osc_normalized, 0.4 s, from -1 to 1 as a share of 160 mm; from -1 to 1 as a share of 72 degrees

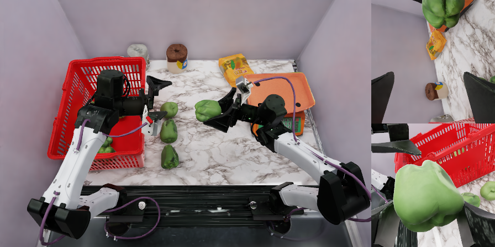R 253 -36 298, 22 97 9, 92 -18 -36, 76. L 265 105 356, 22 -92 -31, -47 17 -86, 102. Camera -159 45 959, 49 0 -87, 0 -100 0

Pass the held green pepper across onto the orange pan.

[0.385, -0.613, -0.093, -0.101, 0.004, -0.268, 0.31, 0.365, 0.497, 0.085, 0.116, 0.207, 0.294, -0.96]
